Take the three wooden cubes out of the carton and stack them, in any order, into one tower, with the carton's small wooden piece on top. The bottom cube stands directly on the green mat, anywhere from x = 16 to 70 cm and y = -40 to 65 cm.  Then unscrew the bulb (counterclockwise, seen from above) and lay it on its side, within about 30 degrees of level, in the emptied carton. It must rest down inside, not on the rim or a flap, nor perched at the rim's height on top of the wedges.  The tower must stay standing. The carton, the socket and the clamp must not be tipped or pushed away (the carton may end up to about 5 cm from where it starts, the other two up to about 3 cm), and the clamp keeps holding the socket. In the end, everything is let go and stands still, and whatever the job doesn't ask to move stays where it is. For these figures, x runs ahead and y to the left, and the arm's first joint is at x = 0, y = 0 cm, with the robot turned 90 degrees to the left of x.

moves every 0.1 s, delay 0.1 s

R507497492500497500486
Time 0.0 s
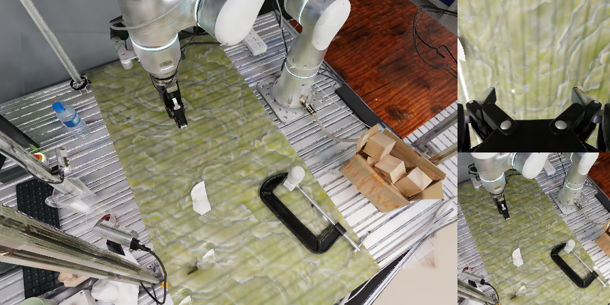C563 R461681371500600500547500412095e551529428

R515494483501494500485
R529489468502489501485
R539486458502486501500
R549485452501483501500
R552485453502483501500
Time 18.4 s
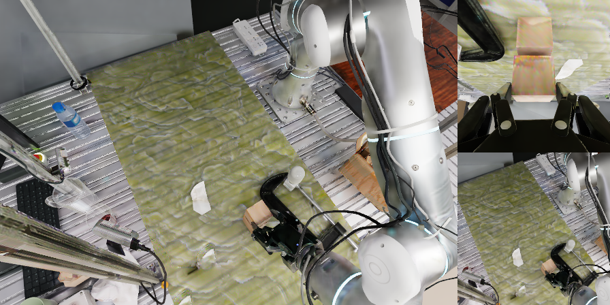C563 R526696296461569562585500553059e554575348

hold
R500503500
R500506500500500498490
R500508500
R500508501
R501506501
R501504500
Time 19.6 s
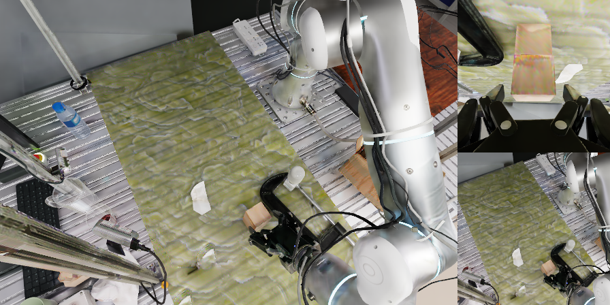C563 R526699295462569561585499553079e554576348

R502490494
R504478490
R506468487
R515453488494500497500
R523442492488500494500
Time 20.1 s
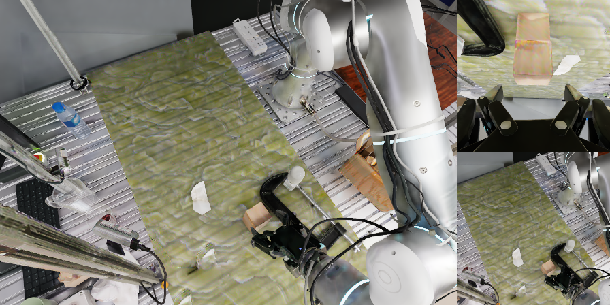C563 R527690293462569562584498553080e556574349

R539443502485499493500
R552452509485498493500
R565471518487496493500
R569483521488496493500
R569491524488497493500
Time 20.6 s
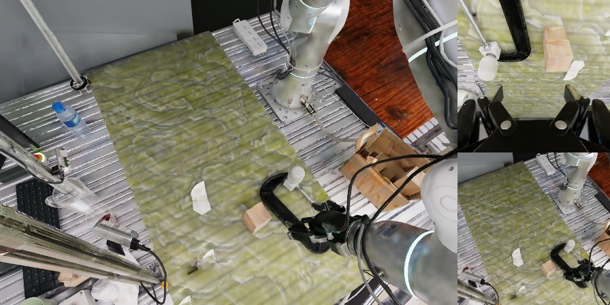C563 R550670293471586542584502554080e555551369

R567495523488497493500
R565497525488496494500
R565499526488497494500
R565500529488497494500
R564500529487497494500
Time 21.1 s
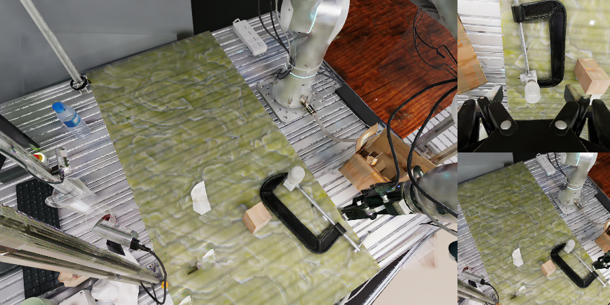C563 R584669299482596520584505555080e557537391

R562500531487496494500
R562500533488496495500
R561502535488497495500
R563502535488496494500
R560504538488496495500
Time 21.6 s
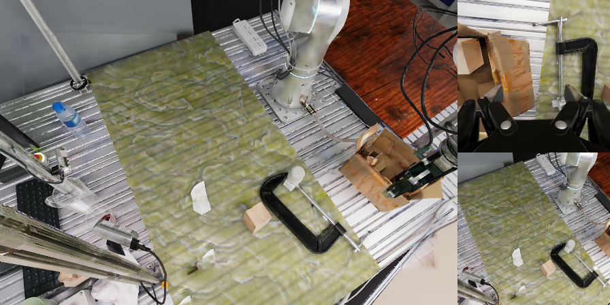C563 R616668309494600495583508555080e561530411

R559506539487496495500
R553514538488496496500
R546522537490496496500
R526528525495496498500
R509531515
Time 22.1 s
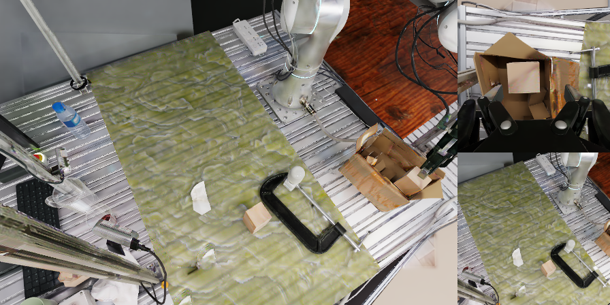C563 R644671321505596473583511555080e563528422

R499522505
R497511503
R499503501
hold
hold
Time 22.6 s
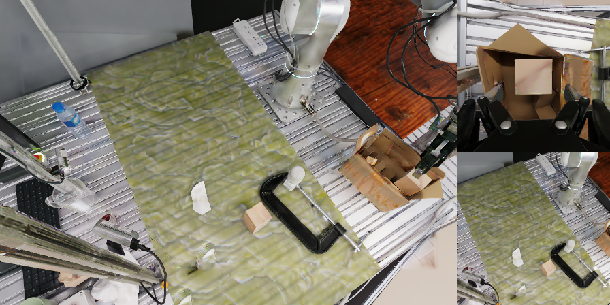C563 R645677324504596474582512556080e564529416

R500507499500502500500
R499514499
R498524498
R497530496
R496527496
R496522497
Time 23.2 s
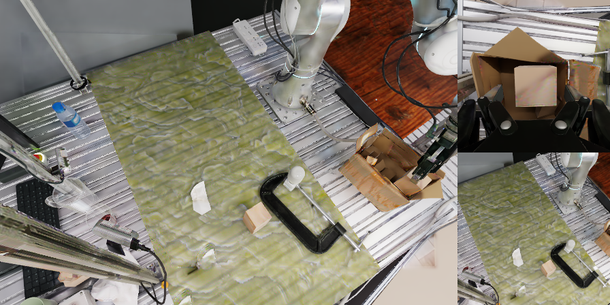C563 R646684321504596472583512555080e565530409

R498513497
R499507499
R499503500500501500460
R500500500500501500460
R500500501500500500460
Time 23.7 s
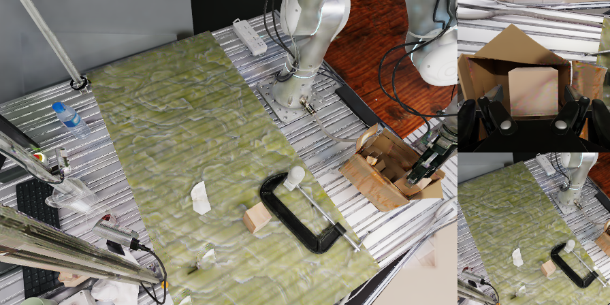C563 R646689320504596473583512554072e566531404

R500500500500500500460
R500500500500500500460
R500500500500500500460
R500500500500500500460
R501496499
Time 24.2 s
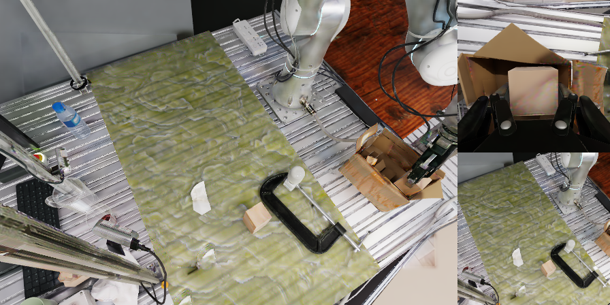C563 R646689321504596473583512554060e566531404

R501492498
R502483497
R504476496
R505466496499502499490
R505460496499503499490
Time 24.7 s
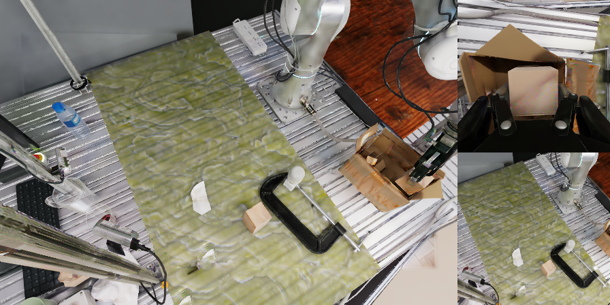C563 R645684321502597475584512554060e565530409

R487460490498510498490
R469463484497517497490
R448479478498522498490
R439492475498523498490
R432501476499524498490
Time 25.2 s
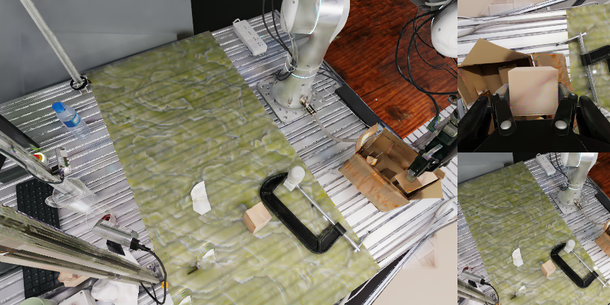C563 R632671315500596473594509532060e563528423

R427504478500525499490
R428504479500525499490
R429503480500524498490
R428504483500524498490
R428503484500525499490
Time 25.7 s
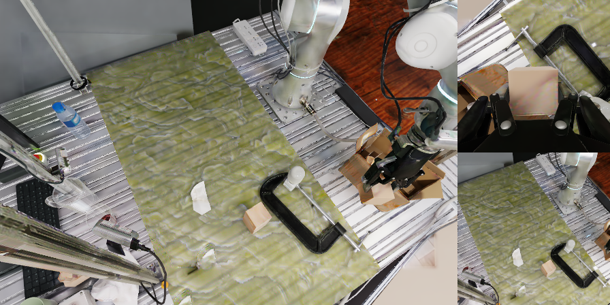C563 R600673306492596475599506491060e563528426

R428503486500525499490
R429503486499524498490
R427504488499524498490
R426504490500524498490
R427505492500524498490
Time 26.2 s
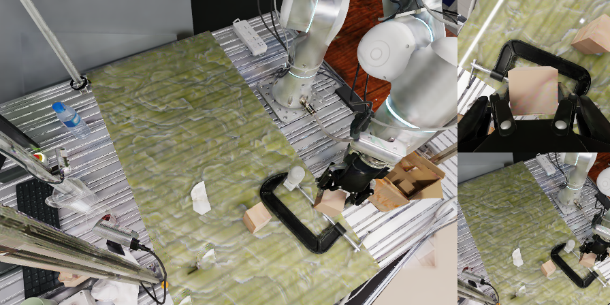C563 R567674300485597479588503452060e562528424

R428504492500525498490
R429507495500524498490
R431508495500523498490
R441512497500520499490
R450515498500517499490
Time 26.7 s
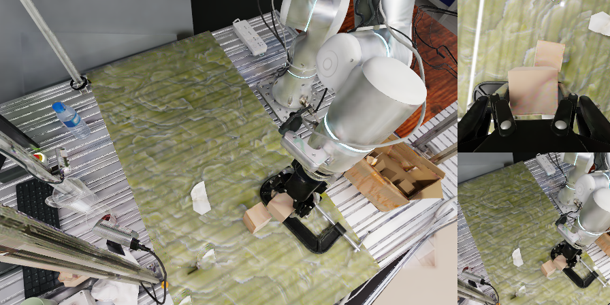C563 R535677298481597486562500421060e558529417

R470517498500509499490
R482518499501504500490
R493511500
R498506501
hold
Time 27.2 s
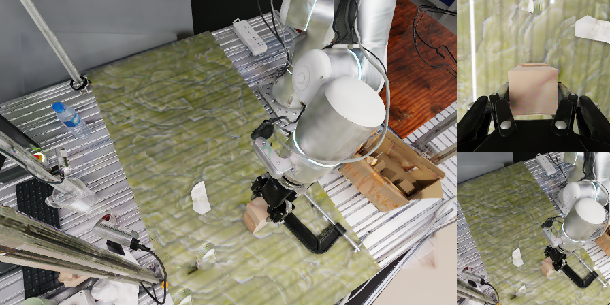C563 R524683298480597488552501414060e554531411

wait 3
R500502499
R500505500499500500490
R500507500
R500508503
R500506503
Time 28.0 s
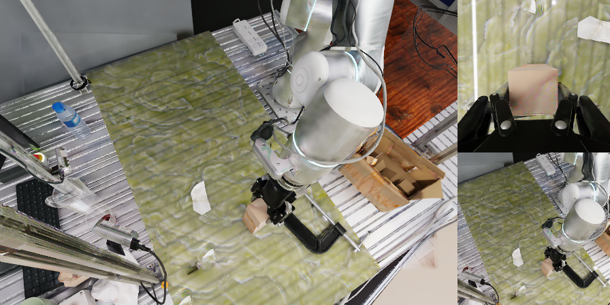C563 R524685297480597487552499415060e554531410

R500504501
R500502501500500500522
R500501501500500500522
R500500501500500500522
R500499500500500500518
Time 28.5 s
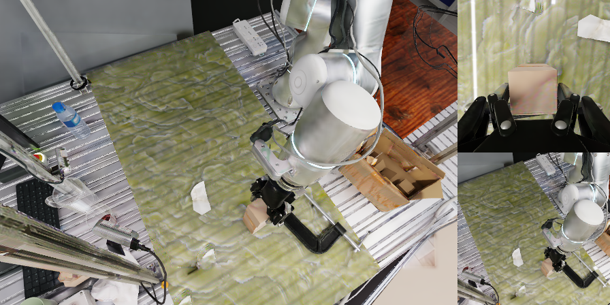C563 R524686297480597487552500415072e554531409

R500494499
R500489498
R502475496
R505464496
R524458498500499498460
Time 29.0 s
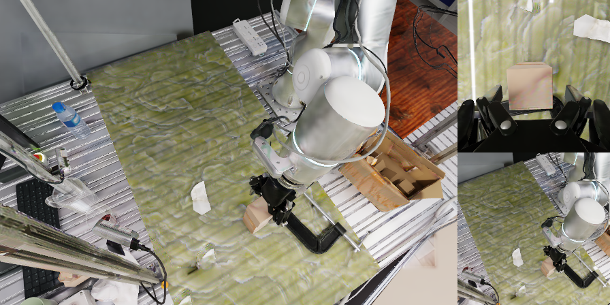C563 R524682299480597489552501414082e555531412

R542457502502498495460
R560469504502496493460
R567479505502496492471
R569491512504496492487
R568495514504496492495
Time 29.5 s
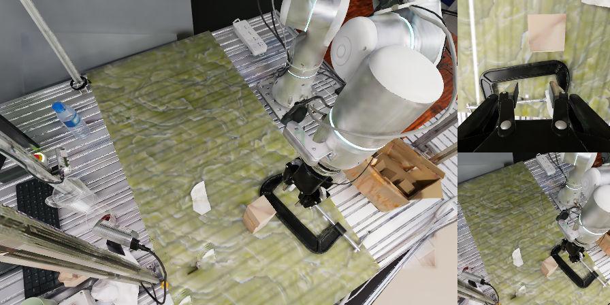C563 R547670304491599495554501416040e559528421

R568497516504496492500
R566498519505496492500
R565498523505496492500
R564498524504496492500
R562498528504496492500
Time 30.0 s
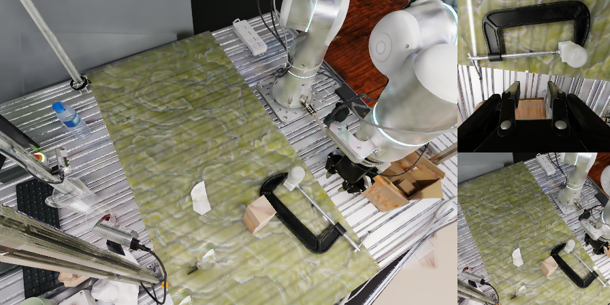C563 R578670314506600504557500418037e561528423

R560499532505496492500
R557501536505496493500
R555503539505496493500
R547511541505497493500
R540517540505497493500
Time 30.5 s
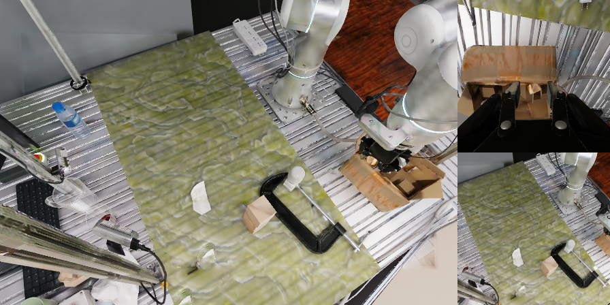C563 R606671330519597513561498421037e563528427

R524521527503498496500
R513522514
R505515507
R502507507
R500502503
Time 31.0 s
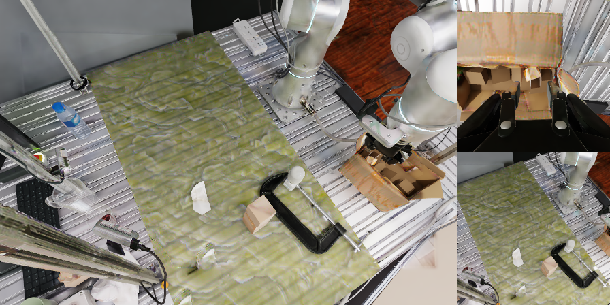C563 R615679338524596516562498422037e562528426

R501500501
hold
R501505504
R501511507
R502518509
R503523510
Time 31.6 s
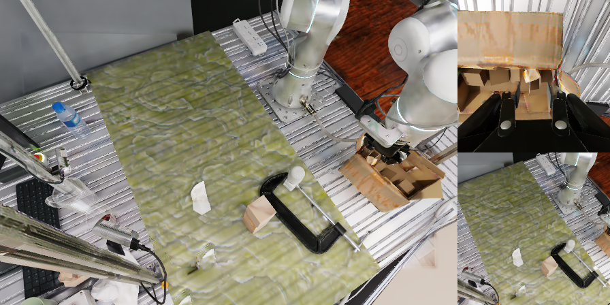C563 R615681339524596515562497422037e562528425

R504523510
R504521509
R504516507
R503513505
R503510503
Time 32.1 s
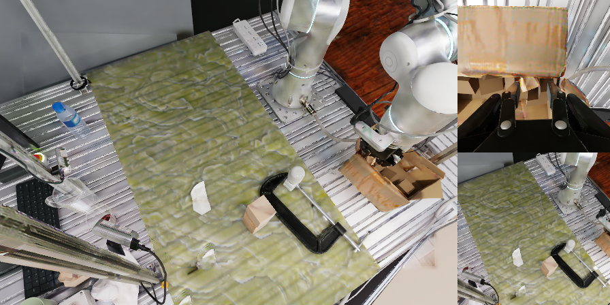C563 R617689341524596516562498422037e561528419

R504510502
R504509501
R503508501
R501506501
R500504501
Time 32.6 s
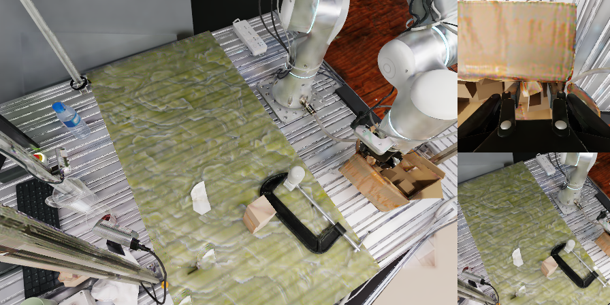C563 R619693341524596516563498422037e561529415

R500503501
hold
hold
hold
hold
R499500500500500500464
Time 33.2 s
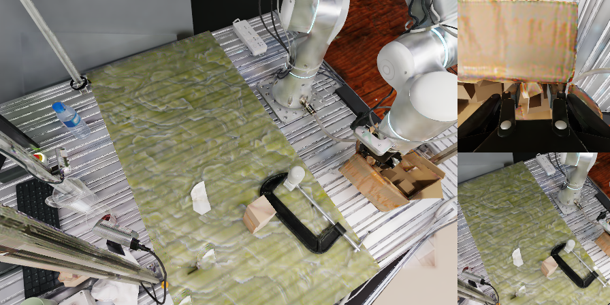C563 R619694341524596516563498422037e561529414

R500500500500500500464
R500500500500500500464
R500500500500500500470
R500500500500500500470
R500500500500500500470
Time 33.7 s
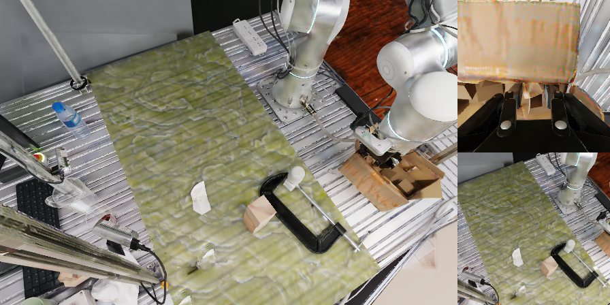C563 R619694341524596516563498422031e561529414

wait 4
R500496499
R500492498
R500484495
R501477493
R501467491498500501490
R501460491498499502490
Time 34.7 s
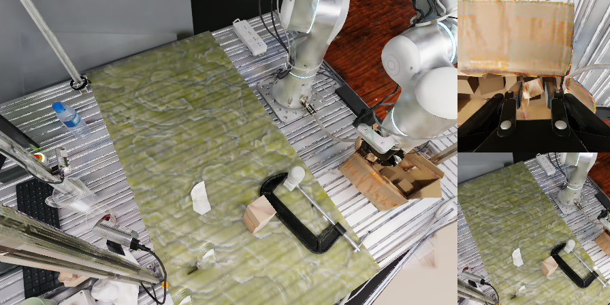C563 R618688342523596518563500422030e561529418

R487458477495497507490
R473461463492496512490
R460473455492496515490
R453485455493496515490
R447493459494496515490
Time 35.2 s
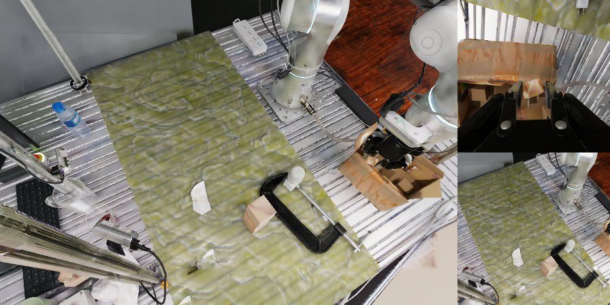C563 R604673329503599510567506426030e563528425

R443496462494497515490
R440497466494497516490
R438497470494496516490
R436498476495496516490
R434499479495497516490
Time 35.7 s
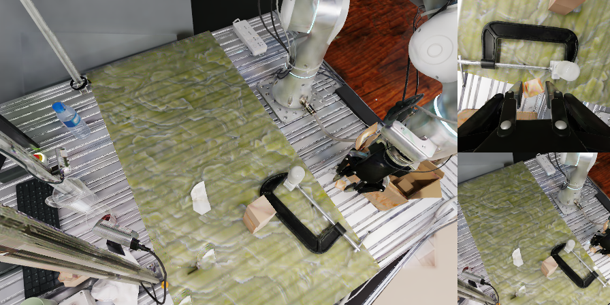C563 R575669310474596498570517431030e562528420

R431499482495497516490
R429500485495497516490
R428502490496497515490
R428504493496497515490
R436509498496499514490
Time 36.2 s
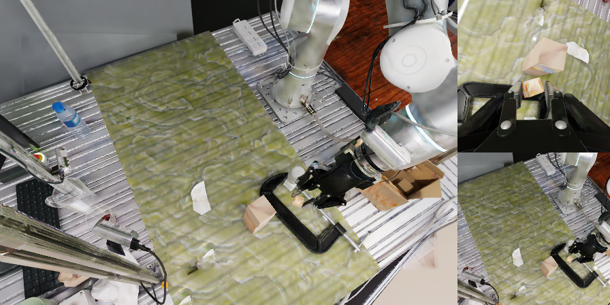C563 R543667298448584484569530434030e561529418

R446515503498499511490
R465520505500500506490
R478521505
R491513502
R497506501
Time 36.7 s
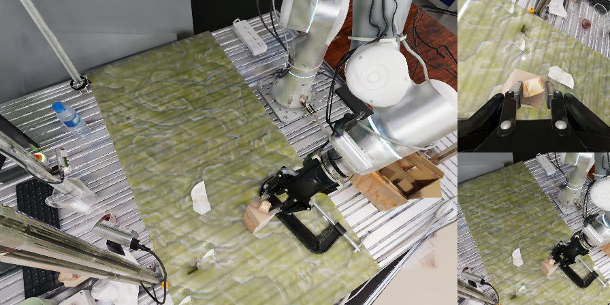C563 R525672297438576480566536434030e559529414

hold
hold
hold
R499501500
R499504500
R499505501
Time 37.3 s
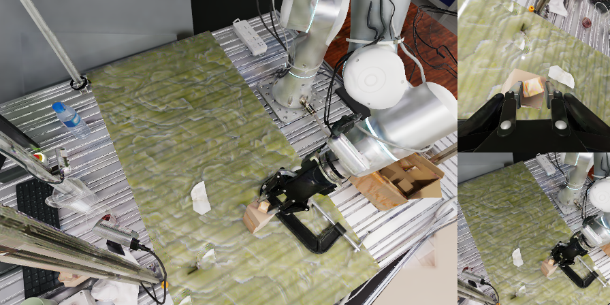C563 R525673297438576480566536434030e559530413

R499506502
R499504501
R499503500
R499501500500500500516
R499500500500500500516
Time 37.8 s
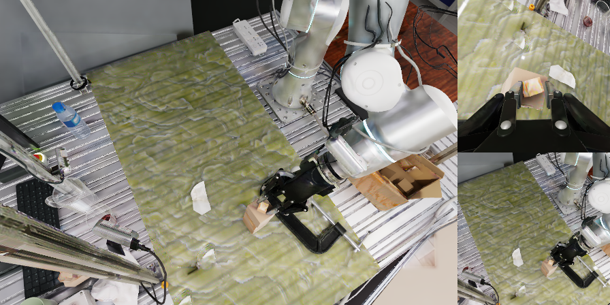C563 R524675297438576480566536434029e558530412

R500498500500500500516
R500498500500500500512
R501493499
R503489498
R509474501
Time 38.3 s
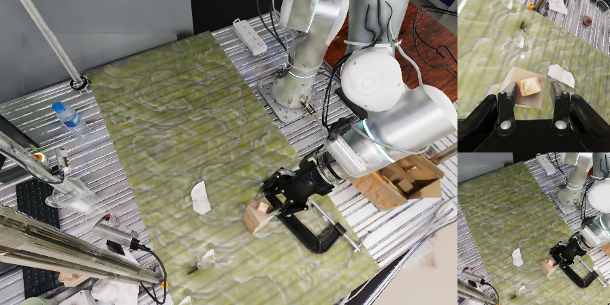C563 R524675298438576481565537434045e559530413

R515462505499501499500
R532470519496514489528
R547485532494526480528
R553498537493529477527
R552504537493529476514
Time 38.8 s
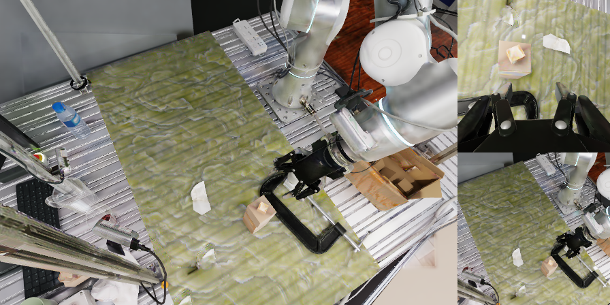C563 R536668311451587494550523417065e562528425

R546514542494530476500
R539521542494531477500
R529534535495530478500
R519545529497529479500
R505542517499518487500
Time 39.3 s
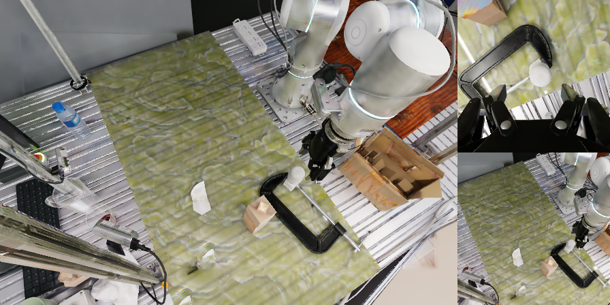C563 R559680328492600499503500400073e565527435

R497535509501508495500
R499520503501502498500
R500509504
R500502502
hold
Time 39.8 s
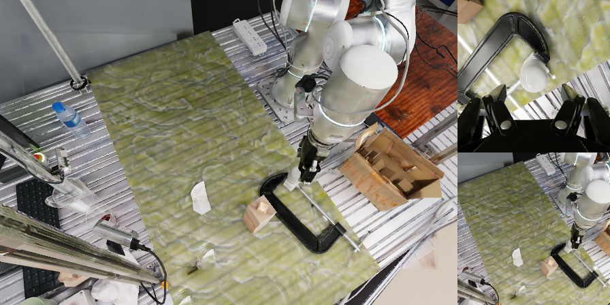C563 R559691331500600500491500400073e563528429

hold
R500507501
R500514503
R500523505
R500528506
R500525505
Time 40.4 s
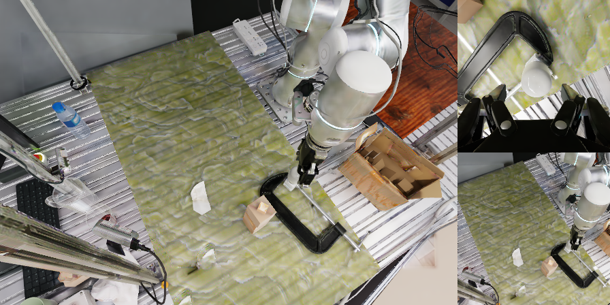C563 R559695330500600498491498400073e561528425

R500520505
R500512502
R500507501
R500502501501500500460
R500500500501500500460
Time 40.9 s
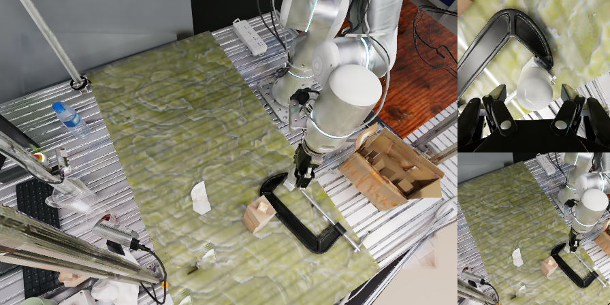C563 R559702331500600500491500400073e559529418

R500499499500500500460
R501499499500500500460
R501499500500500500460
R501499500500500500460
R500499500500490500460
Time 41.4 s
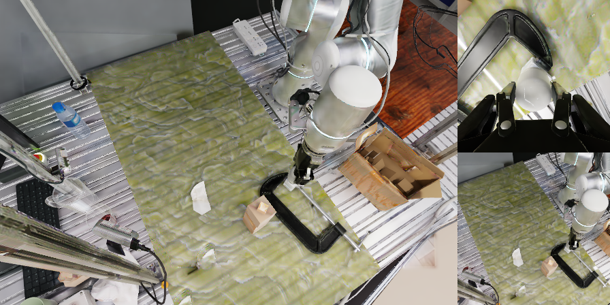C563 R559702331500600500491500400048e559529418

R500499500500480500490
R500499500500467500490
R500499499500455500490
R501499499500451500490
R501499499500451500490
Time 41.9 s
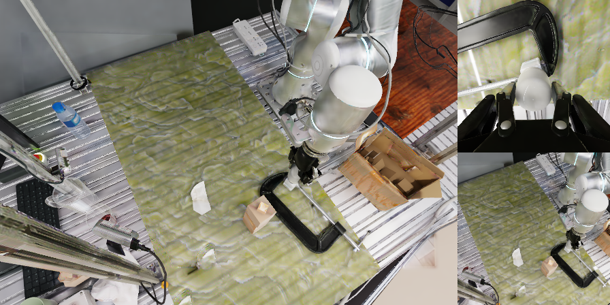C563 R559702332500600500548500412048e558529418

R501499499500451500490
R500498499500450500490
R500497498500450500490
R500497499500451500490
R500497499500452500490
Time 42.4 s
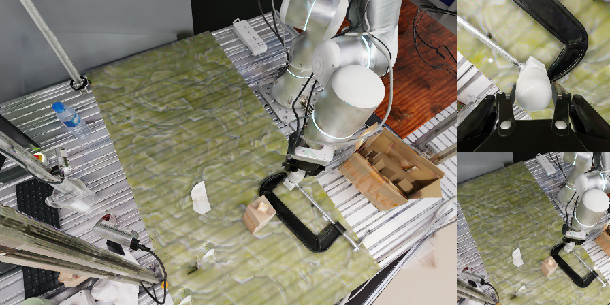C563 R559701331500600500599500489048e557529419

R500497499500453500490
R500497499500461499490
R500497499500470499490
R500498499500486500490
hold
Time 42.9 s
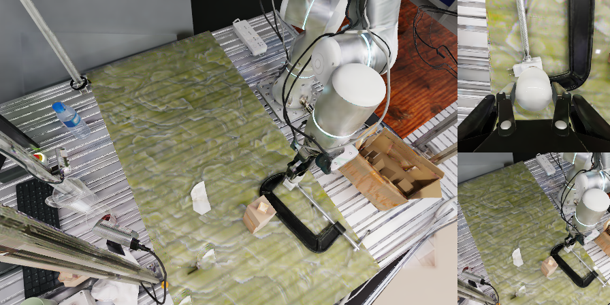C563 R559700331500600500583500556048e556529421

hold
hold
hold
R499496499
R499493498
R500486495
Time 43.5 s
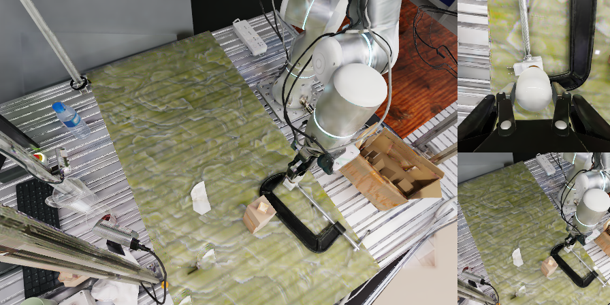C563 R559699332500600501582499557048e556529422

R500481494
R503468491500499500490
R506457489501498501490
R520443482505493502490
R533435479511488503490
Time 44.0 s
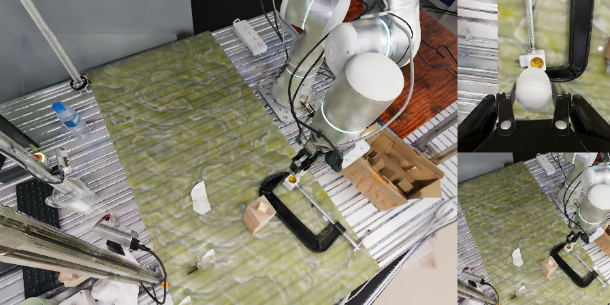C563 R560688333499600508581496559048e560528426

R551439474513485503490
R563447473512485502490
R574465482514484501490
R579477488515484501490
R583489494516484500490
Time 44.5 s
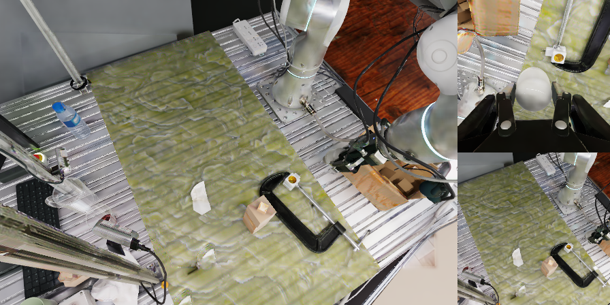C563 R582665330487594533567484573048e556532409

R584496499517484500490
R582500505517485501490
R582501508517485501490
R579502514518485501490
R578504518518486501490
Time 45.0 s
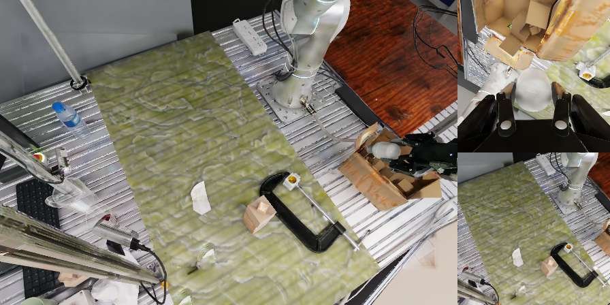C563 R616662334472579554549463579048e567548372

R566519518516487501490
R556533517515487501490
R532535509511492502490
R518533501506497501490
R505518495
